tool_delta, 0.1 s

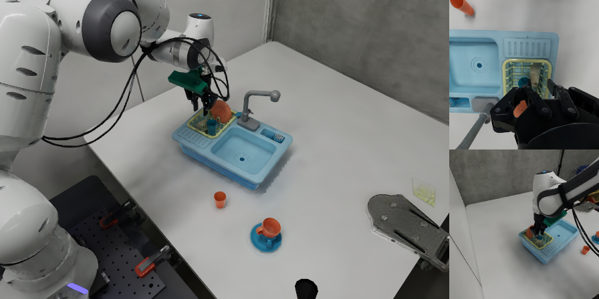R -85 714 846, -4 100 -7, -84 0 54, 42. Camera 878, 0 74 67, 100 -1 0

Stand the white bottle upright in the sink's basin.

R501500514499505502499
